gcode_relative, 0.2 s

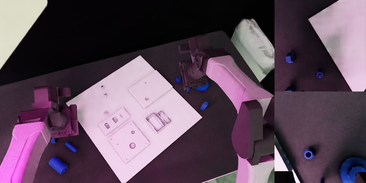R 461 -317 35, 35 -5 -94, -14 -99 0, 31. L 421 174 45, 34 -6 -94, -19 -98 -1, 53. Camera 144 8 757, 45 -15 -88, -31 -95 0

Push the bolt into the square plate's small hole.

T1 G91 G1 X-0.2 Y-0.1 Z-0.3
T2 G91 G1 X0.0 Y0.0 Z0.0 A0.0 B0.0 C0.0 S52.5
